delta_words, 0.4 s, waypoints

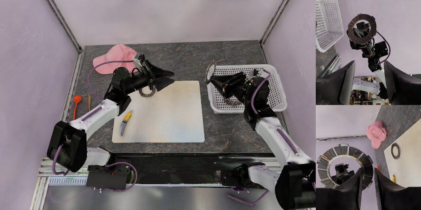R 196 696 467, -44 24 87, 18 97 -18, 20. L 7 638 447, 91 -3 42, 0 -100 -7, 48. Camera 945, -6 89 45, 100 6 0

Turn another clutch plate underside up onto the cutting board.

R left 78 up 5 near 20 tipaway 15 ccw 23 tipleft 10 close 20 L away 1 tipaway 0 close 1
